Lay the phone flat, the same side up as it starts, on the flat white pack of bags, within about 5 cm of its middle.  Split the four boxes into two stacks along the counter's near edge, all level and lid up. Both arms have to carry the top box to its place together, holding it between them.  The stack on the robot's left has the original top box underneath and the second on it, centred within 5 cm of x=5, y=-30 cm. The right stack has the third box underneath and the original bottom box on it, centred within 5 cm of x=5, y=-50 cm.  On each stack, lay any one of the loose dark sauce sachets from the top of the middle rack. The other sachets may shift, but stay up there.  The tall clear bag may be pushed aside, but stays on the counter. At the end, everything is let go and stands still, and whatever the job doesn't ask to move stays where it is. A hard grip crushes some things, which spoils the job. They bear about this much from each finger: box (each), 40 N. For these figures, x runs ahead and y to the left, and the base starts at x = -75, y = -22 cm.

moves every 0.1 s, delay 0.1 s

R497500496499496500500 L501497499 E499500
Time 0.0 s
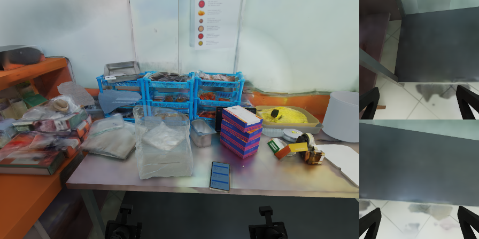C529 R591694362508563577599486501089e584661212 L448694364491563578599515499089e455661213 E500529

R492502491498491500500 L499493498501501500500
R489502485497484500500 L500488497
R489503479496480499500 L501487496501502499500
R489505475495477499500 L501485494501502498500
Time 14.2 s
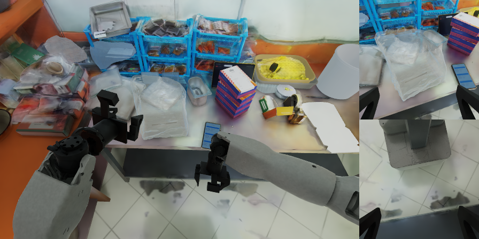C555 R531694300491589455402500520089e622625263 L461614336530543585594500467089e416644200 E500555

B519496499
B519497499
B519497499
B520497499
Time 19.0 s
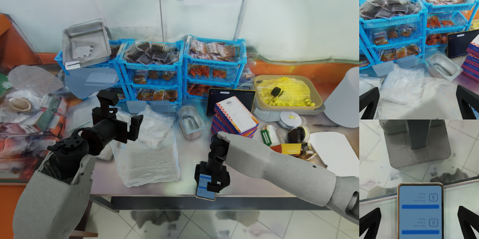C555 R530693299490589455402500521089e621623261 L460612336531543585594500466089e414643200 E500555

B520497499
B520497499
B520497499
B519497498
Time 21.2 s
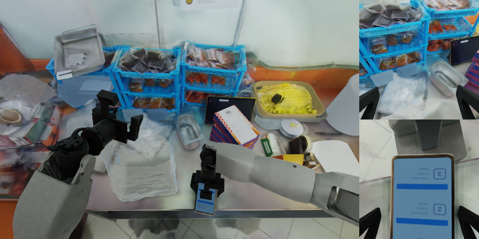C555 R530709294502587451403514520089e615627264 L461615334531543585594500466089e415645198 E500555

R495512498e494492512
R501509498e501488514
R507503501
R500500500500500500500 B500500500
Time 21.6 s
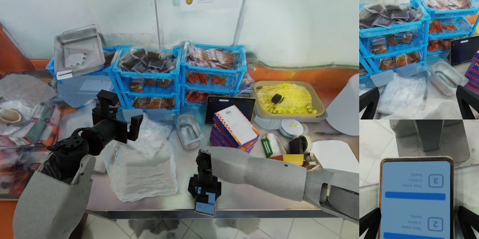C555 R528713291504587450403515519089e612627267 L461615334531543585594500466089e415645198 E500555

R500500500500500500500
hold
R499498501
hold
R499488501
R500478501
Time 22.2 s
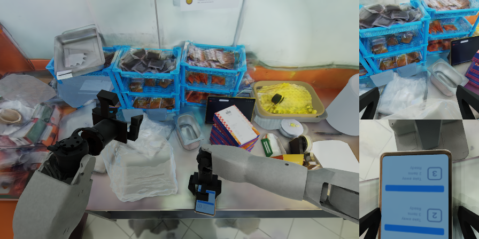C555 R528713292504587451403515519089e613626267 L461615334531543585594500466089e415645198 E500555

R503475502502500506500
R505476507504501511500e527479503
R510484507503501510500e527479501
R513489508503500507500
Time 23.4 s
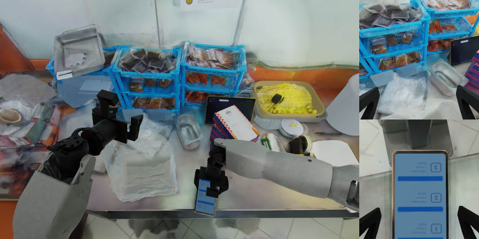C555 R531703295490589455402500521089e623619266 L461615334531543585594500466089e415645198 E500555

hold
hold
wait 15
R498505499499500496500
R495511498499500492500
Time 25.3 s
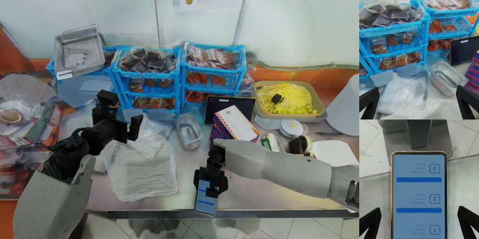C555 R531704294491589455402501520089e622620266 L461615334531543585594500466089e415645198 E500555

R490515497498500490500
R487514498498500490500
R491513501499500494500e481500512
R495513501e490498508
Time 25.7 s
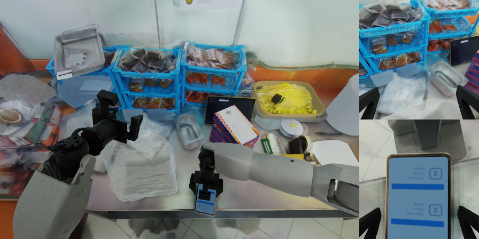C555 R528710292503587451403513519089e615623269 L461615334531543585594500466089e415645198 E500555

R503507503
R509502507
R509500504501501501500
R511500502502501502500
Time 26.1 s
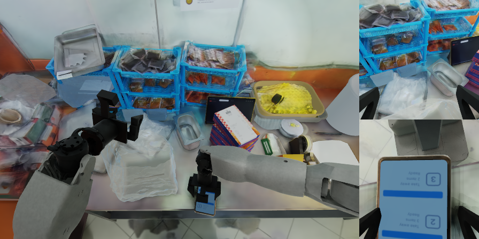C555 R528714291503587451403514519089e613623270 L461615334531543585594500466089e415645198 E500555

R512500501502501503500
R513501502502500504500
R512502501501500506500
R512503499501500506500
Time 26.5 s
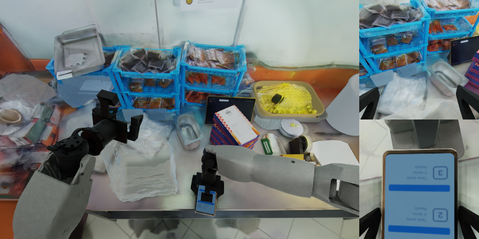C555 R530714292498588453402508519089e617622269 L461615334531543585594500466089e415645198 E500555

R510501499501501503500
R510501500501501502500
R508500501501500504500
R507500501501500503500
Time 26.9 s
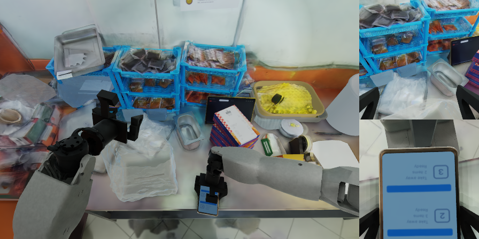C555 R533715292492588454402501520089e621621266 L461615334531543585594500466089e415645198 E500555

R507499501
R505499501
R503498501
R503498501
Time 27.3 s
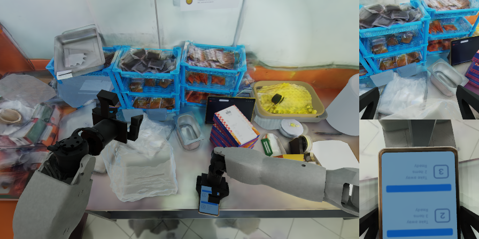C555 R534715292490588454402499520089e622621265 L461615334531543585594500466089e415645198 E500555

R503499501
R503499501
R502499501
R502499501
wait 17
R499498500
R500498500500500500494
R500498500500500500494
R500498500500500500488
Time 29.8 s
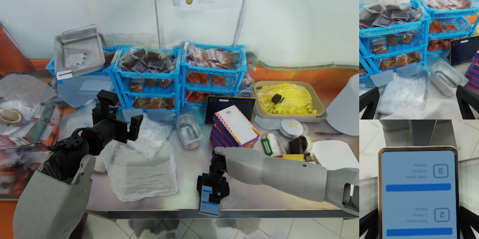C555 R534715292490589455402500520088e623621265 L461615334531543585594500466089e415645198 E500555

R500499500500500500494
R500499500500500500494
R499488501500501500494
R499477501500503500504
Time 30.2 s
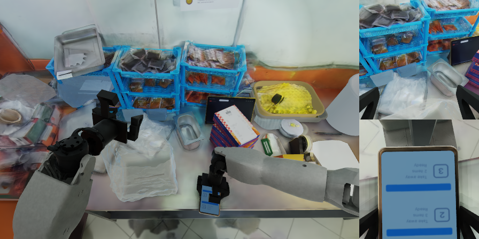C555 R535715292491589455402500520088e623620265 L461615334531543585594500466089e415645198 E500555

R498460503500506501500
R496449506500508501500
R494439512501512501500
R492436513502514501500
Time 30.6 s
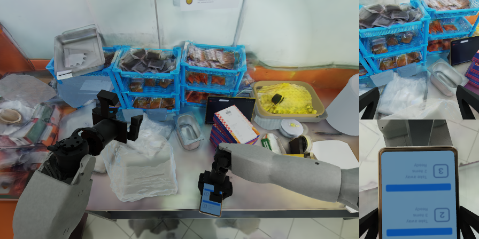C555 R534701291487588454404501529088e628617264 L461615334531543585594500466089e415645198 E500555

R491435511501515501500
R492436509500515501500
R492443517500516501500
R492448525501516501500
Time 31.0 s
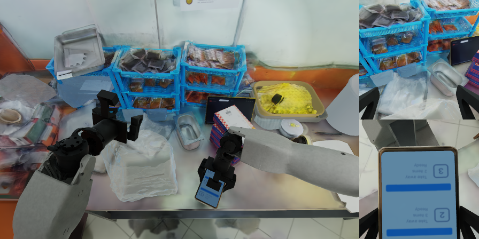C555 R531678295478588459413501549088e635610265 L461615334531543585594500466089e415645198 E500555

R491458539501516501500
R490464547500516502500
R489472554499517502500
R488477559499517502500
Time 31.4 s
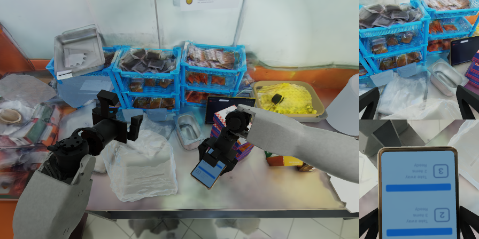C555 R529663310468588465426500567088e635606269 L461615334531543585594500466089e415645198 E500555

R482481559499518503500
R477483559500518503500
R469489556500519503500
R462493553499520504500
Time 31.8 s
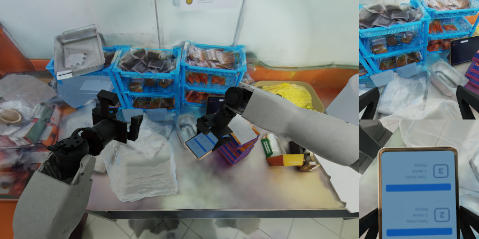C555 R525658333458587473446500584088e627606276 L461615334531543585594500466089e415645198 E500555

R453499547499520505500
R450504542499519505500
R446509536499519505500
R443512531498518504500
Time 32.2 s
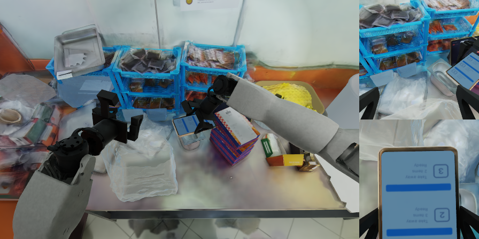C555 R511660354449585488473498596088e613610282 L461615334531543585594500466089e415645198 E500555

R441519523498516504500
R438521518499515504500e442523501
R439524512499513503500
R439528505499512502500
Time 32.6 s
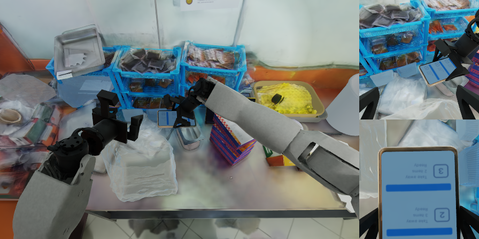C555 R492668365444583501497498600088e594618284 L461615334531543585594500466089e415645198 E500555

R438531500499510502500
R439529500499510502500
R445529501499509502500
R451531502500508501500
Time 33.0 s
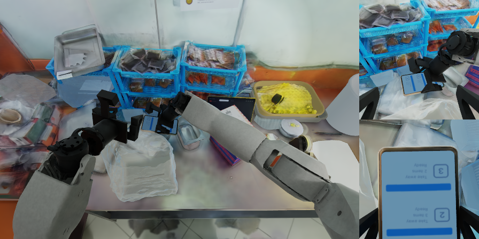C555 R472683367445583508513499599088e574625282 L461615334531543585594500466089e415645198 E500555

R465536500500504501500
R475539498
R487537501
R493534505
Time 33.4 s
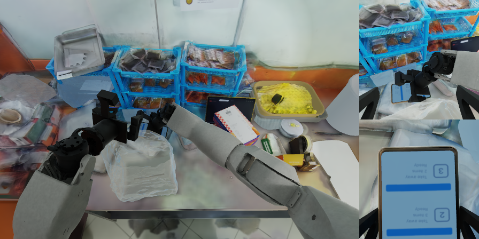C555 R461699367444582511518499598088e557627280 L461615334531543585594500466089e415645198 E500555

R493521509
R490510512
R487496509
R488491505
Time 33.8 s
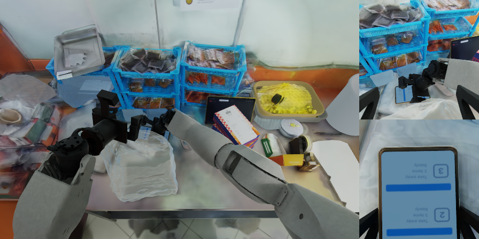C555 R462710370445583511519500598088e548624280 L461615334531543585594500466089e415645198 E500555

R492493501
R496495501
R497495501
R497495501
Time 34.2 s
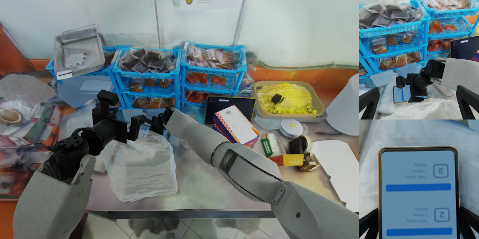C555 R461710370445583511519499598088e546623281 L461615334531543585594500466089e415645198 E500555

R496495501
R497496501
R499497501
R499497501
R499497501
R500497501
R499497501
R499498501
hold
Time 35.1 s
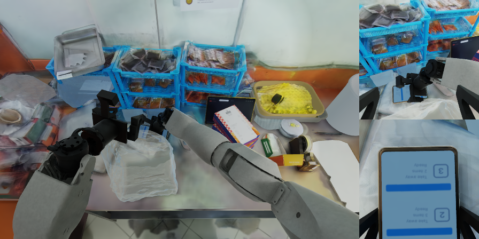C555 R460709371445582511519499598088e546623281 L461615334531543585594500466089e415645198 E500555

hold
R499498499
R499498499
hold
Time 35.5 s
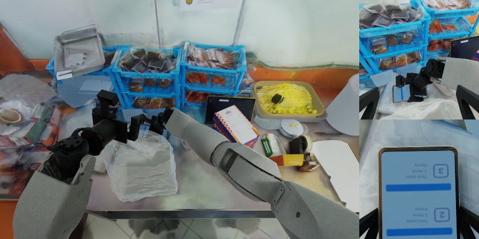C555 R460709371445582511519499598088e546623281 L461615334531543585594500466089e415645198 E500555

hold
hold
R500501499500501500514
R501503499
R501503499 Le488492500
